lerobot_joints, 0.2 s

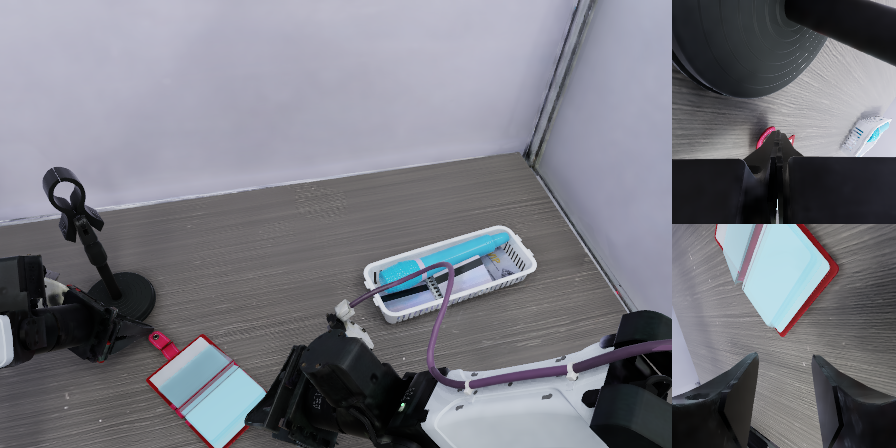R joints 47 96 41 15 2 72, 262 24 62, 54 54 -64, -19 -66 -72, 39. L joints -1 119 67 -2 29 -56, 456 194 29, 52 -48 -70, 50 -49 71, 0. Camera -41 5 741, 67 -14 -73, -20 -98 1
{"right_j1.pos": 46.9, "right_j2.pos": 96.2, "right_j3.pos": 41.4, "right_j4.pos": 14.7, "right_j5.pos": 2.3, "right_j6.pos": 72.2, "right_grip.pos": 43, "left_j1.pos": -0.7, "left_j2.pos": 118.6, "left_j3.pos": 67.3, "left_j4.pos": -1.6, "left_j5.pos": 28.6, "left_j6.pos": -56.0, "left_grip.pos": 0}

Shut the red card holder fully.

{"right_j1.pos": 47.5, "right_j2.pos": 102.9, "right_j3.pos": 42.3, "right_j4.pos": 24.3, "right_j5.pos": 2.9, "right_j6.pos": 69.9, "right_grip.pos": 45, "left_j1.pos": -1.4, "left_j2.pos": 121.5, "left_j3.pos": 66.1, "left_j4.pos": -2.6, "left_j5.pos": 26.2, "left_j6.pos": -56.5, "left_grip.pos": 0}
